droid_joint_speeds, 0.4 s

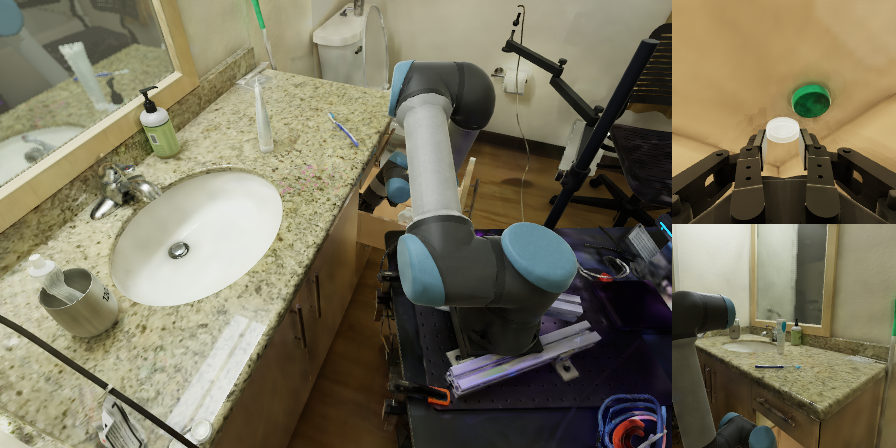R joints -272 -14 88 -154 -60 71, 590 237 -392, -13 50 -85, -97 -26 0, 29. Camera -353 322 618, 67 -1 -74, -1 -100 0

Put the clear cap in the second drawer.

[0.00, 0.00, 0.00, 0.00, 0.00, 0.00, 0.47]
